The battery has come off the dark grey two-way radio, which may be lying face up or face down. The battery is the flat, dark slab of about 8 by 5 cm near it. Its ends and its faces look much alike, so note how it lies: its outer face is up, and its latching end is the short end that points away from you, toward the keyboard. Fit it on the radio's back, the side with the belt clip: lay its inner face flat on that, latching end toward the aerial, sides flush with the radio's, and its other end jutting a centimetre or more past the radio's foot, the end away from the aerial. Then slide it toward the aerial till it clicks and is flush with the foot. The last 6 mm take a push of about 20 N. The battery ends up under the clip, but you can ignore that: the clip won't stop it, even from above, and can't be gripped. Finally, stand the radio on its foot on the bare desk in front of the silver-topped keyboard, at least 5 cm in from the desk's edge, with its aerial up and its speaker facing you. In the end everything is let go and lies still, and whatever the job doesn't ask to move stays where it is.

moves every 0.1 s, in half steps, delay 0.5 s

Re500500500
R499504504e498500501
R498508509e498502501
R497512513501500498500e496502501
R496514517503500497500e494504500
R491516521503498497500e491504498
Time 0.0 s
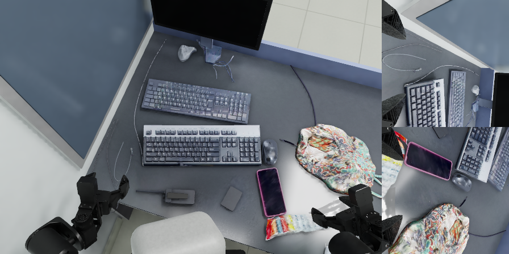C566 R601770305479582553593500536092e584748207 L427770330506557582600500492093e401754208

R488520524505498497500e492504500
R487524528505498497500e489506499
R483526529506500498500e490506501
R480526534508500498500e490506501
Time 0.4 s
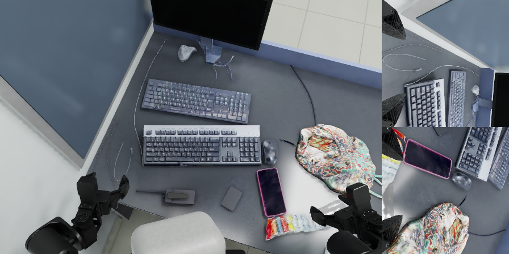C566 R600772307481582554593498536092e584749207 L427770330506557582600500492093e401754208

R477526537508500498500e488508501
R473528538508500498500e488508503
R469526541510500497500e486508502
R465526542510502499500e486508502
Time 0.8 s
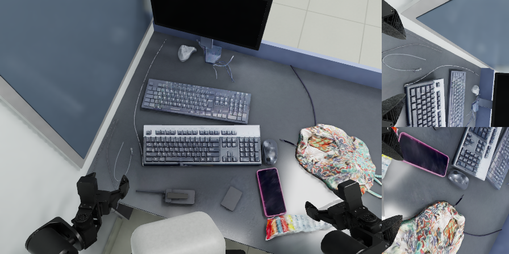C566 R599776312483580557593495536092e582750207 L427770330506557582600500492093e401754208

R462524545513502501500e484508502
R458522546513504501500e484510502
R455522543513506501500e485510504
R449518544513506503500e484510502
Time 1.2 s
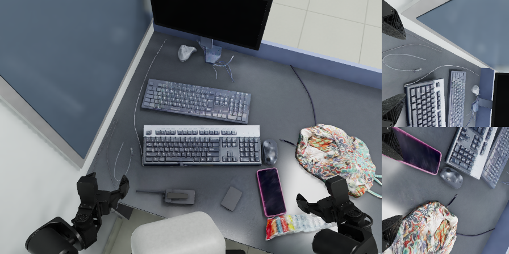C566 R594781321485576563593489535092e580751208 L427770330506557582600500492093e401754208

R448518540511508503500e485510504
R448516538512508505500e483510505
R444512537514510507500e482508503
R446512532512514507500e482508503
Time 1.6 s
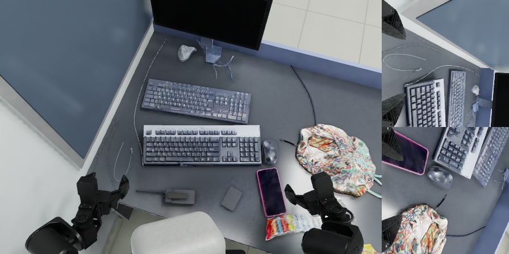C566 R586785331488569571594485530092e577753208 L427770330506557582600500492093e401754208

R445512527508514508500e480508503
R446510522508514508500e481510505
R445508520508516508500e480508501
R447512512505518511500e480508501
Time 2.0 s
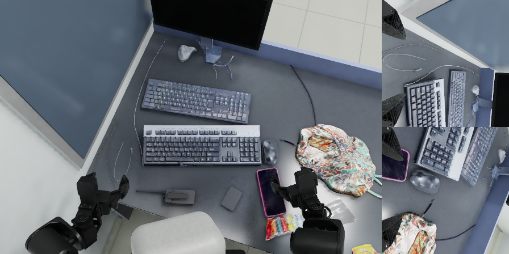C566 R577788340492562578597485521092e573755208 L427770330506557582600500492093e401754208

R448512507505518511500e480508501
R451512500503520512500e482506501
R450516492499520513500e482506503
R453516487497520511500e480506503
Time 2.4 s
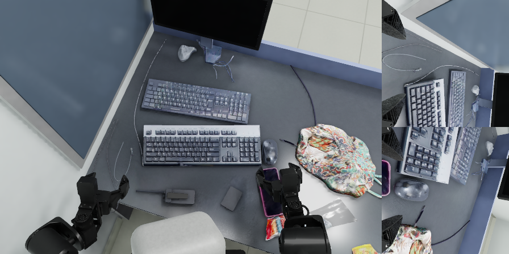C566 R568789344498556583599488510092e570756209 L427770330506557582600500492093e401754208

R455518485494520510500e480506503
R456518480492520510500e480506503
R458518474492520510500e482504501
R459520469490518511500e483504498
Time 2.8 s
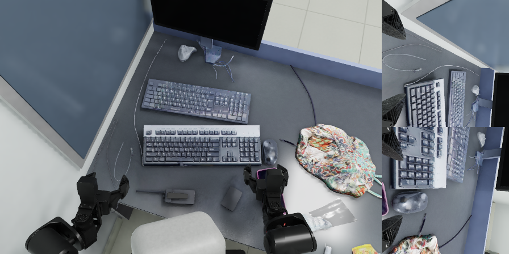C566 R558791345508554584600497492092e566757209 L427770330506557582600500492093e401754208

R459524463488516509500e484504500
R463522462487516507500e484504500
R463520460486516508500e484504502
R463520460486514508500e484504502
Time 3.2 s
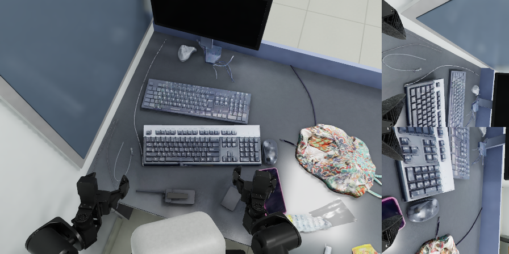C566 R550795340518559579597503476092e562759209 L427770330506557582600500492093e401754208

R465518460487512505500e486502502
R469516459485512504500e488502501
R471516458485510504500e488502501
R474512463488508503500e490502501
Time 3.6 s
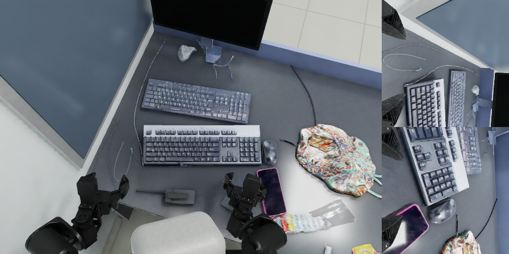C566 R544799333523566571594505465092e559759209 L427770330506557582600500492093e401754208

R476512465488506503500e491500498
R479510466488506503500e492502500
R482508472490506503500e492502500
R484506479492504502500e494502502
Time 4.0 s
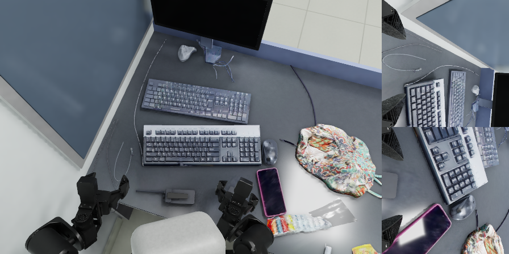C566 R538802324527574561590504456092e557760209 L427770330506557582600500492093e401754208

R490504486e496502501
R494502493498500501500e498500501
R497502495e498500501
hold
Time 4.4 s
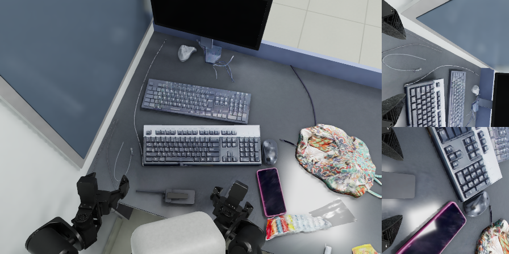C566 R534804317529580553587501450092e555760209 L427770330506557582600500492093e401754208

hold
hold
hold
L502500501e500500500
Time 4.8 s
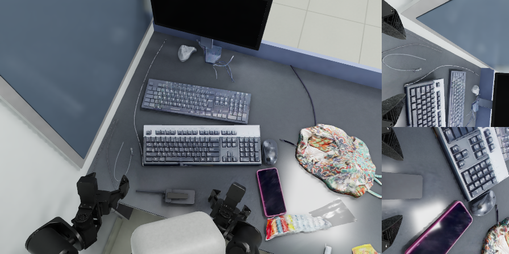C566 R533805315529581551586501450092e554760209 L427770330506557582600500492093e401754208

L506500509501502498500e499500504
L515500519503506495500e496502507
L522500527504510493500e495502512
L529500534506512490500e494502516
L533500539508514490500e492502518
L540500541510518489500e491502521
L546500542510522489500e490502525
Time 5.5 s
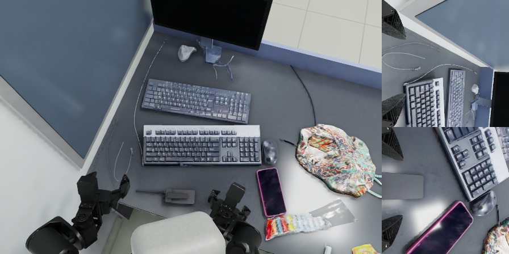C566 R532805315529581551586501450092e554760209 L428769331508556582600499491093e401754208

L552500540510526491500e489502530
L556500539511528493500e490502532
L560502532511532495500e488502532
L562506525512536497500e488500532
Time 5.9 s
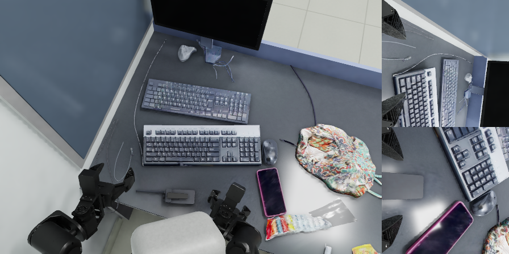C566 R532805314529581551586501450092e554760209 L435769339522550584598492479093e399755212

L564512516510538499500e488500532
L565518504509540504500e488498534
L566524491508544508500e486496533
L563534480507546511500e486496533
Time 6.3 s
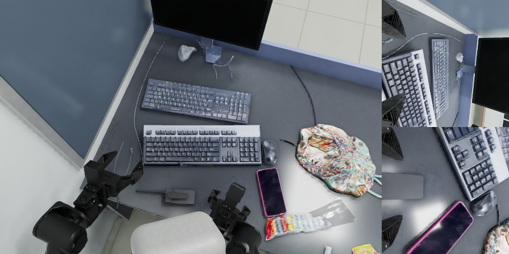C566 R532805314529581551586501450092e554760209 L445768346539542582592489462093e397755217

L556544469505548511500e488496532
L547554457502548514500e487494530
L536562449499548519500e489494530
L526564442497548521500e489494530
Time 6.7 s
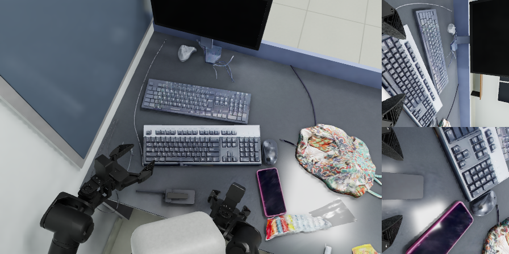C566 R532805314529581551586501450092e554760209 L458770348561536570577494436093e395755223

L515564438495544520500e490494525
L504566437495542520500e489492521
L495564439493538520500e491494521
L487558443493534520500e492494518
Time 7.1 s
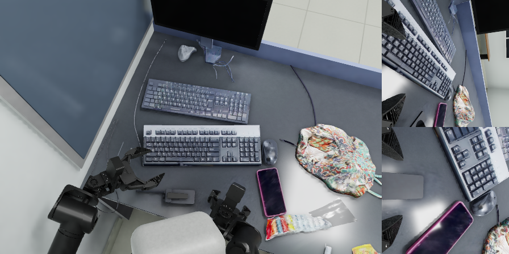C566 R532805314529581551586501450092e554760209 L469779340579541546549502413093e392754229

L485548450494528516500e493494514
L484540461493522514500e495494512
L484530471495516512500e496496509
L490516484498510507500e498498507
